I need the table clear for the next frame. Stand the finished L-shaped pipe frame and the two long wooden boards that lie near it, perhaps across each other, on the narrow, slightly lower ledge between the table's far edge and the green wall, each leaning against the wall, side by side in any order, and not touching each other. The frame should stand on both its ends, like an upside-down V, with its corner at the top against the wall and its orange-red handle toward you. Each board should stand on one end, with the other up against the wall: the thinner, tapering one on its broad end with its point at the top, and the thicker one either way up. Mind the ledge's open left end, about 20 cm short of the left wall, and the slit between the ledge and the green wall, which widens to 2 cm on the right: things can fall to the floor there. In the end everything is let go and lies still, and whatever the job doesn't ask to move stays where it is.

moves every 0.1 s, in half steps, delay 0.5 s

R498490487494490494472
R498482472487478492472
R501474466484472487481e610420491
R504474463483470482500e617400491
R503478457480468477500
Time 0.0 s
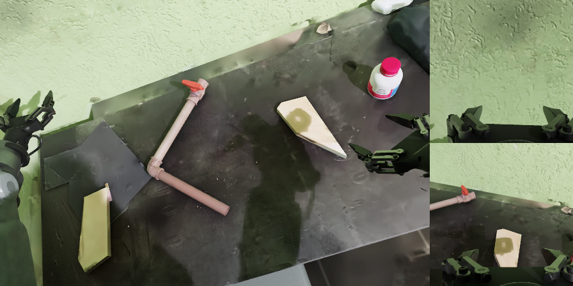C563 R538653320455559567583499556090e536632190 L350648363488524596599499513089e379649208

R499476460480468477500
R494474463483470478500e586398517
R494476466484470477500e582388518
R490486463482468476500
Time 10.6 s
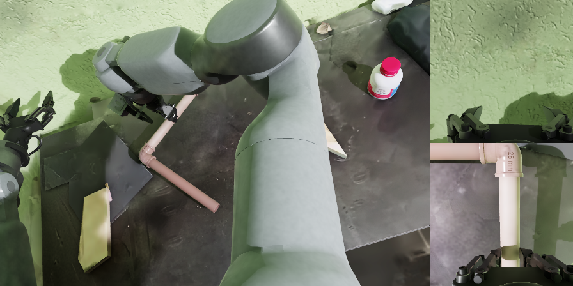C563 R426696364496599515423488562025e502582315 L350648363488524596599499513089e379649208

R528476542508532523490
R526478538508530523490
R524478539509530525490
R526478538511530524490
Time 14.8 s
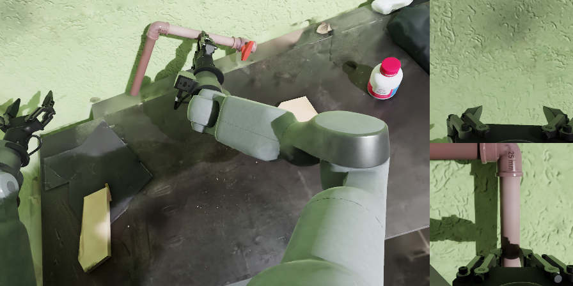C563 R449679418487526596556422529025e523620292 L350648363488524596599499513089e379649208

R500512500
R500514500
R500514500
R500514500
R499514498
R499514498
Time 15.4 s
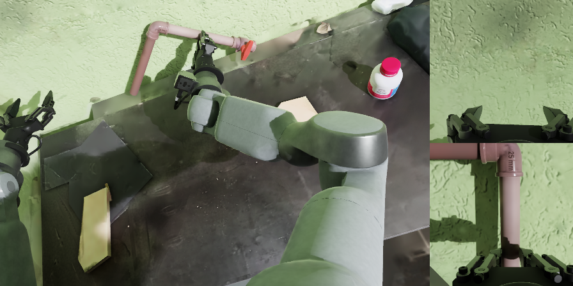C563 R449679418487526596556422529025e523621292 L350648363488524596599499513089e379649208

R499514498
R501512497
R501510497
R501510497
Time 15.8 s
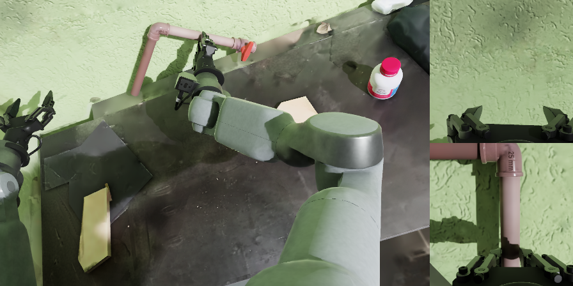C563 R449681418487526596556422529025e521621292 L350648363488524596599499513089e379649208

R502510499
R501510497
R501510497
R501510497
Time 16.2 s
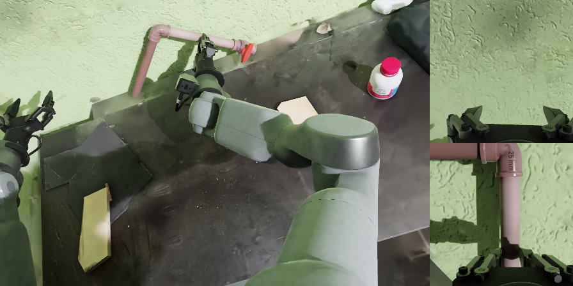C563 R449683418487526596556422529025e520622292 L350648363488524596599499513089e379649208

R501510497
R501510497
R501510497
R502508499
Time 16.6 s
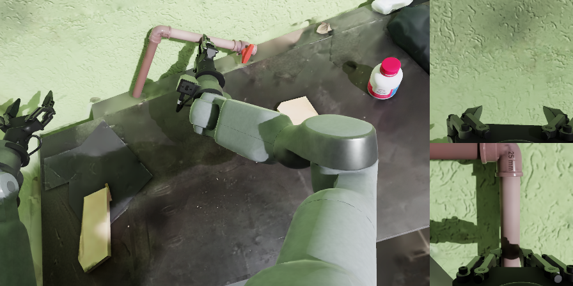C563 R449684418487526596556422529025e520622291 L350648363488524596599499513089e379649208

R502508499
R501510497
R501512497
R501514497
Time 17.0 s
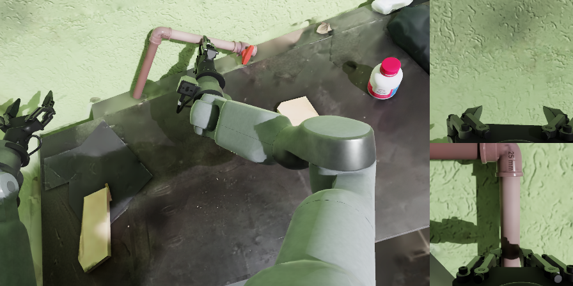C563 R449685418487526596556422529025e519622291 L350648363488524596599499513089e379649208

R501514497
R500500500500500500490
hold
hold
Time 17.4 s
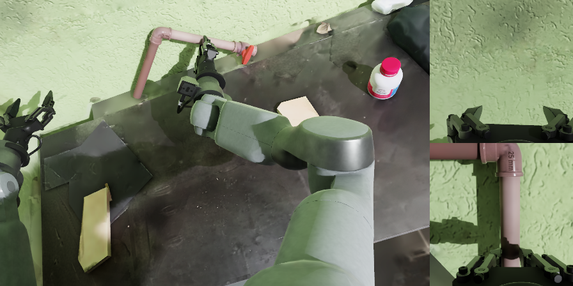C563 R449685419487525596556422528025e519623291 L350648363488524596599499513089e379649208

hold
hold
R503502501500500500537
R500502500500500500537
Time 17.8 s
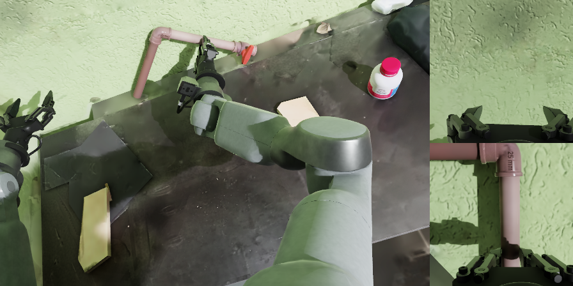C563 R448685419486525596556422528025e518623291 L350648363488524596599499513089e379649208

R500502500500500500532
R502504499500500500513
hold
hold
hold
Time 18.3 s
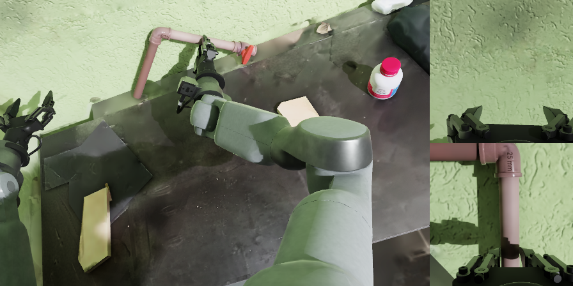C563 R448685419486525596556422528039e518623291 L350648363488524596599499513089e379649208

hold
hold
hold
hold
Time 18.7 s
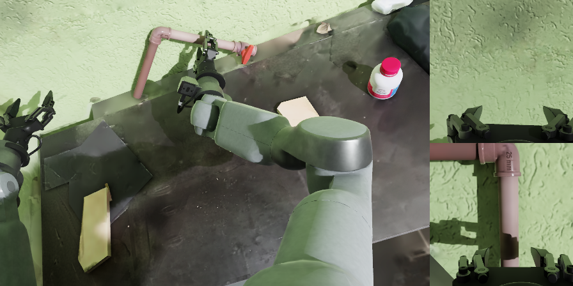C563 R449685419487525596557422528061e519623291 L350648363488524596599499513089e379649208

hold
R502494482500500500528
R507488464500500500528
R510488450499500498519
R514490445497500499505
R524494446491498501500
R538500448486496500500
R550500457480494499500
R554502462477492498500
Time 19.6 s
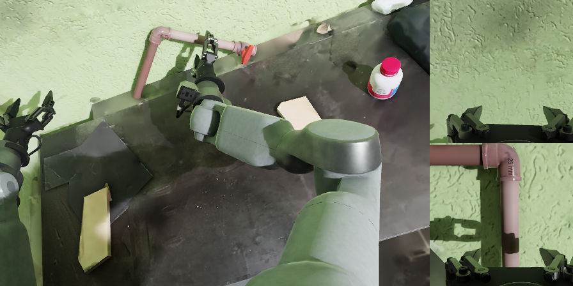C563 R449683413487524596556422528088e524623289 L350648363488524596599499513089e379649208

R557500467478494500500
R558502468477494501500
R557502467477494501500e565442493
R559498470478496500500e559440492
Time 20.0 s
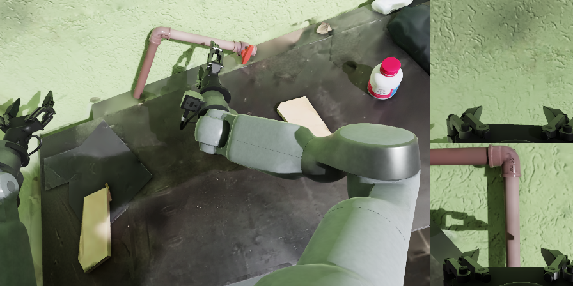C563 R453684401483534592555425538088e536619286 L350648363488524596599499513089e379649208

R558500471479496502500
R558502471479498504500
R558504468479500504500
R556500469479502504500
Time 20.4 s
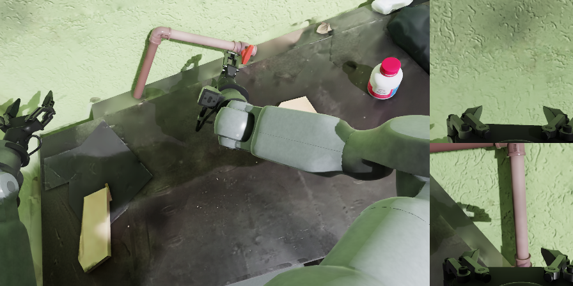C563 R463686393478550584554434553088e549611283 L350648363488524596599499513089e379649208

R555500470480504506500
R555500470482504505500e535452484
R555504468482506505500e532454483
R554504466480508506500
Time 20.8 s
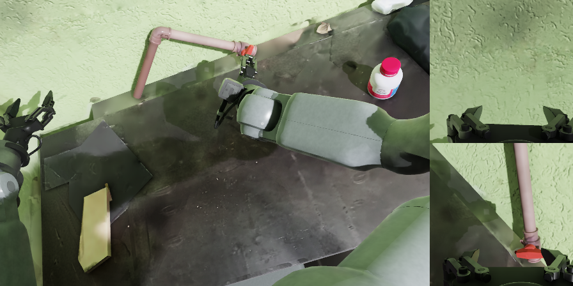C563 R473689386475563574554446565088e559601280 L350648363488524596599499513089e379649208

R553504464481510508500
R554504466484512508500
R552508463484514508500
R551508461484514508500
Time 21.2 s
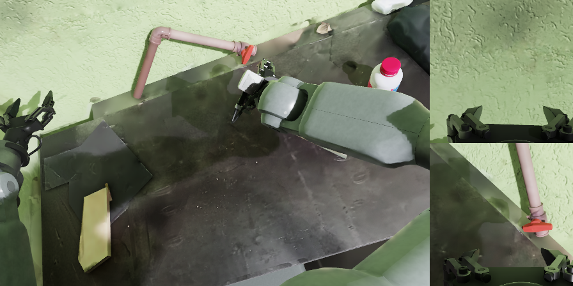C563 R483690379473572564558459570088e566594276 L350648363488524596599499513089e379649208

R548506460484516508500
R551508461484518508500
R548508460484520508500
R550508459486520507500
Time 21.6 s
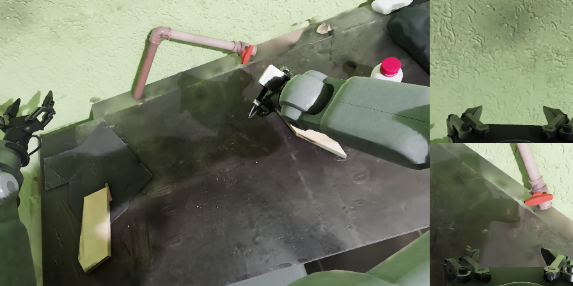C563 R493692371473578557566472570088e571588272 L350648363488524596599499513089e379649208

R545506463487520506500
R539506469490518507500
R529502476492514506500
R520502487496508501500
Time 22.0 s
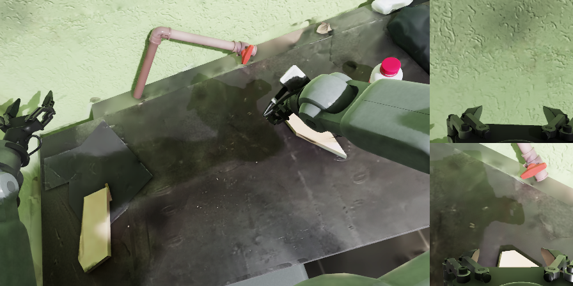C563 R502695362475583550576485563088e575583267 L350648363488524596599499513089e379649208

R515500490497506502500
R512500485495508503500e503484498
R515500487497508502500
R510498493497506502500
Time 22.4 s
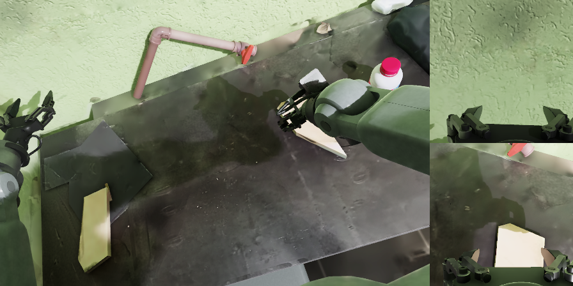C563 R509696356477585546584494554088e577579264 L350648363488524596599499513089e379649208

R509498496497506502500
R510498493
R510498493498504501500
R509500492498506501500
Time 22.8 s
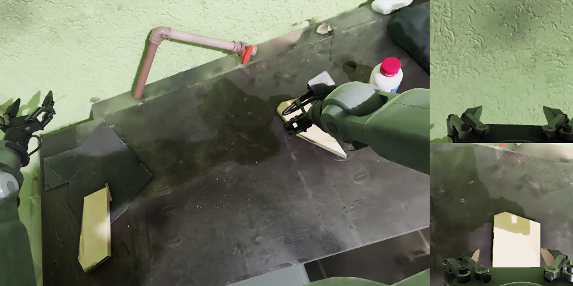C563 R512697353478586545587497550088e578577263 L350648363488524596599499513089e379649208

R507502493
R504502492
R502500496
hold
